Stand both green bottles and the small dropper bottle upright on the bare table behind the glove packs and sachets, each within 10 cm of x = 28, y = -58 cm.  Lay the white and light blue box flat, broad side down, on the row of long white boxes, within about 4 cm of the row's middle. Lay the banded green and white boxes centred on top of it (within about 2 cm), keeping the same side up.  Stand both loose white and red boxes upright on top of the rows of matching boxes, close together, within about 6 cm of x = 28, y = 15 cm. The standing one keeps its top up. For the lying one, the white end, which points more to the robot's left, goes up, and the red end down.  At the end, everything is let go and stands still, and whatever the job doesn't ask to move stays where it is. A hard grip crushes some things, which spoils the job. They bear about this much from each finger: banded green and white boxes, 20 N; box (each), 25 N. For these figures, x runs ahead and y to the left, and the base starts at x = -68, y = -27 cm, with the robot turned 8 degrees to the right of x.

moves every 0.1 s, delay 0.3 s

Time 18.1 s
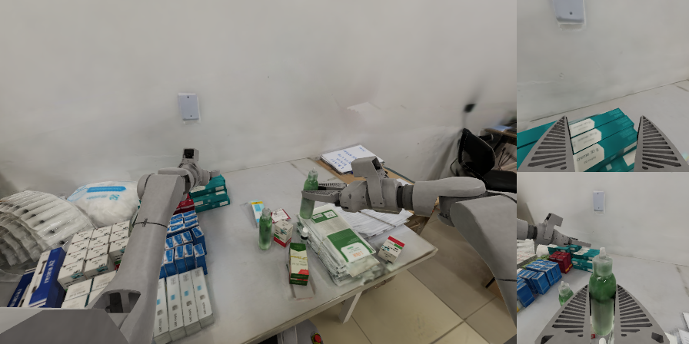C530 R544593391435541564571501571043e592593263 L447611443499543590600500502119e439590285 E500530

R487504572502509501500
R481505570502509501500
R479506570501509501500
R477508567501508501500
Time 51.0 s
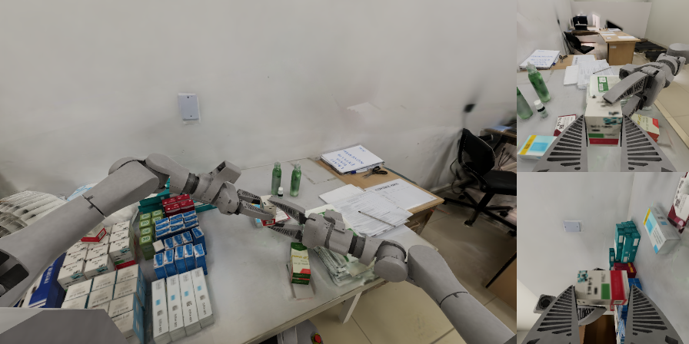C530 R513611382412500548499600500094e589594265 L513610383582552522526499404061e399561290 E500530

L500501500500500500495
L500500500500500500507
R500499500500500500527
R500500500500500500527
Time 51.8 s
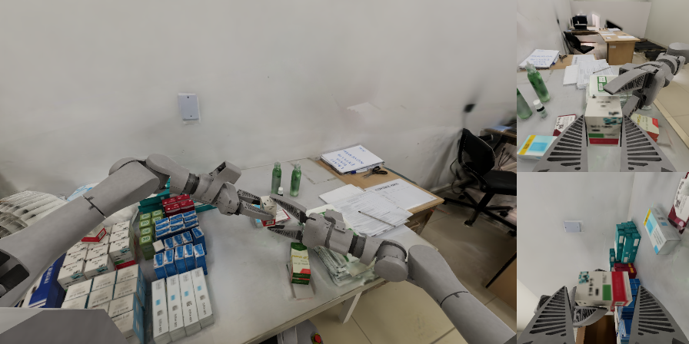C530 R513610382412499548499600500118e589594265 L513610383582553522526499403060e400561290 E500530

R525502484e521493487 L495497499
R528504483500500498500 L490494498
R524504488502502495500 L480489496500497500500
R517505492504503492500 L473487496500494500500
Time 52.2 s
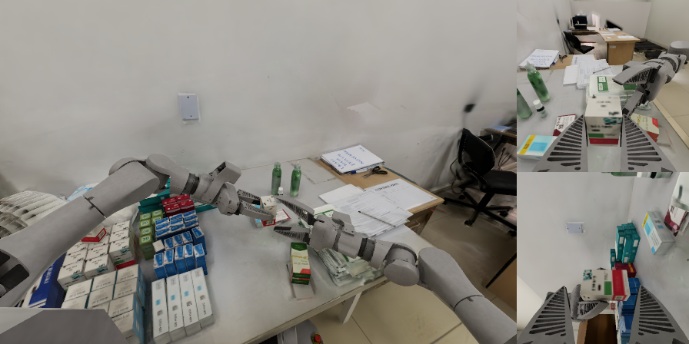C530 R519610379413499549499600501119e594593262 L512610383582553522526499404060e399561289 E500530

R508507500506504488500 L466494500499487500500
R503507505506505486500 L463500504499480500500
R497505511507506484500 L460507503498475500500
R493506514508506482500 L460511502498473500500
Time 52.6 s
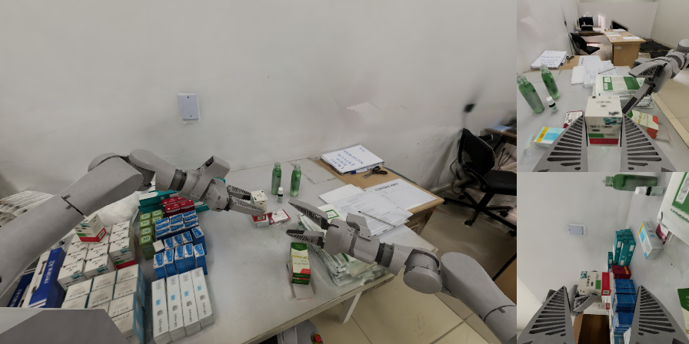C530 R527610376414503551507600505119e599591256 L503604384580552529534501406060e395560283 E500530

R489504518509506480495 L455513495497473500500
R487503522509506479495 L452511489497474499500
R484503522509505479494 L447511481497476498500
R484502523509504478494 L445509476498478498500
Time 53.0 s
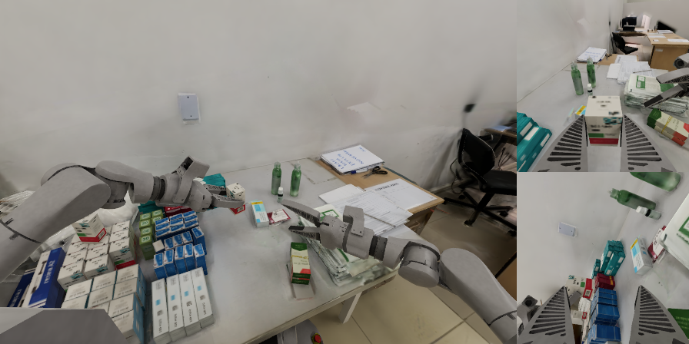C530 R526612381421518559532594515118e599591251 L484603389563552557566502425060e391564265 E500530

R485502523509504478494 L444509472498480499500
R486502523509504478494 L443507469498482499500
R487504522508504478494 L442505467498483498500
R487504522508505478494 L443505466498484498500
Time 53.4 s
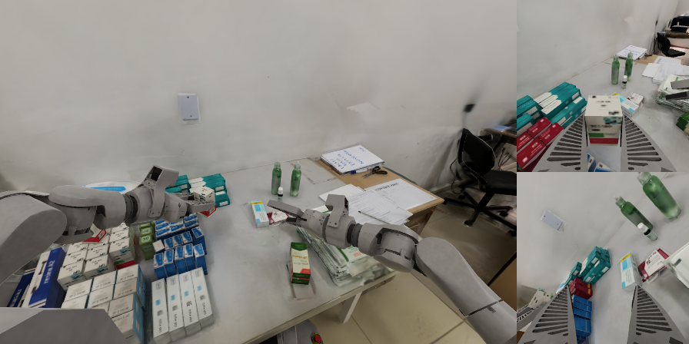C530 R520616390434533567561576522108e595593252 L458604385540552576588501453060e395572244 E500530

R488506521507505477494e477506519 L443505466498485498500
R488508519506504477494 L442504467499486499500
R488510517505504478494 L442504467499486499500e516488455
R490513517505504479494 L440503469500486499500e516487460
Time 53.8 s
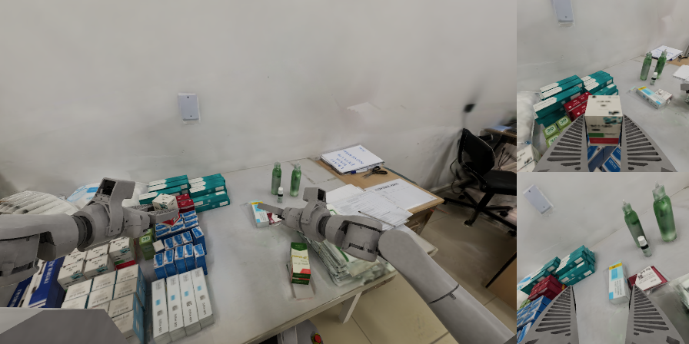C530 R515621398452545575584549524097e589595259 L432603373520552583597501476060e402574222 E500530

R491513517503503481494 L444504472500487499500
R492513516501503483495 L448506475500488499500
R493512517501502487494 L456510484500491499500
R493513516500501490494 L462514491500494499500
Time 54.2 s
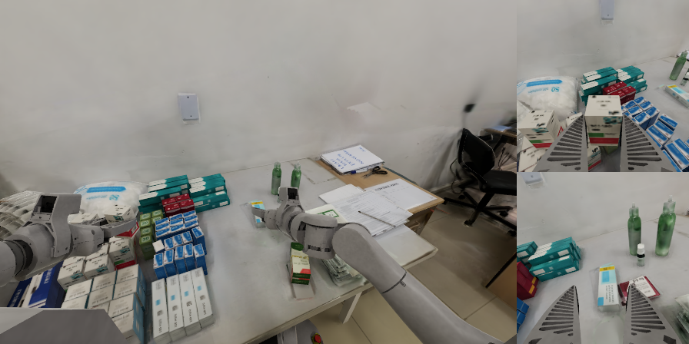C530 R511626403470551580595521522088e581597266 L409604362504552585600500494060e408570207 E500530

R498512514500501494500e481499508 L473513497
R499509511e485500502 L482512501
R499507504 L492507502
R500505500 L498502502
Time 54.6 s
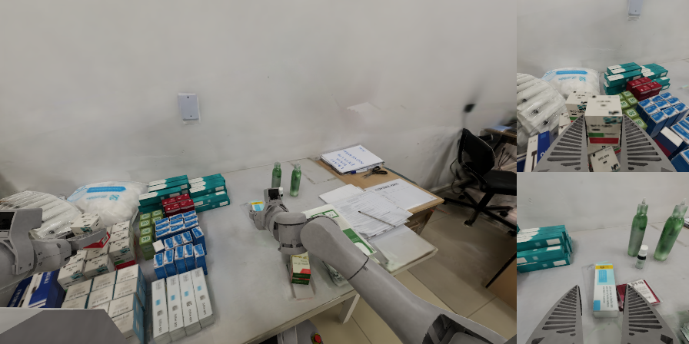C530 R508633409483555582598501520078e572596274 L389608354494553585600499508060e412568200 E500530

R501502500
L501499501
hold
L501499501
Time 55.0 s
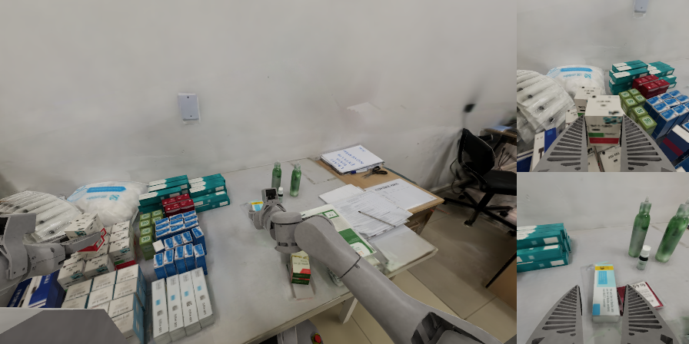C530 R507635411484555582598500520077e568596275 L386611354493553585600499509060e411568200 E500530

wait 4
R500506507 L500506500
R499512513500499500500 L500511500
R496514520500498500500 L500513499
R495516525 L499513499
R495512524501499500495 L499510499
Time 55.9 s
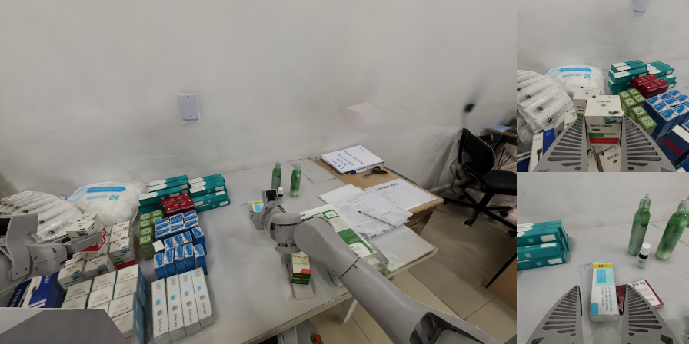C530 R507637412484556581598500519077e568596275 L386612355493552585600499508060e411568200 E500530

R494509521501499500495 L499506500
R495505516501500500494 L500503500
R496502512501500500494
R496500507500500501494 L500500499500500500521
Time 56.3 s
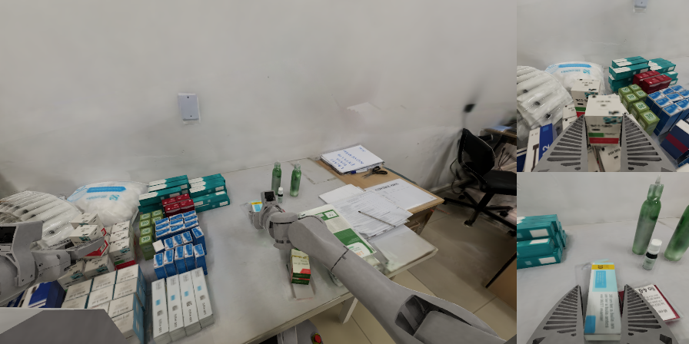C530 R506645421482556581598500521073e566594281 L386617355493552585600499508060e412568200 E500530

R498499504500500500494 L500501499500500500521
R498498502500499500494 L500496495500500500513
R498498501501499500495 L500491491
R499498501 L502482483
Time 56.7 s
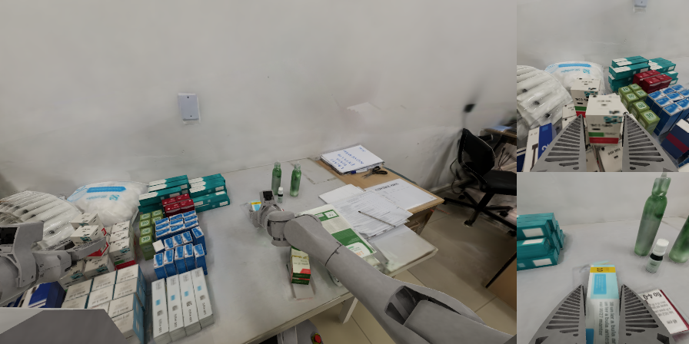C530 R505647425482556581598500521063e563592284 L386617355493552585600499508072e412568199 E500530

L505477476
L505476472
R500499500500500500496 L505475471
R500499500500500500495 L505481477
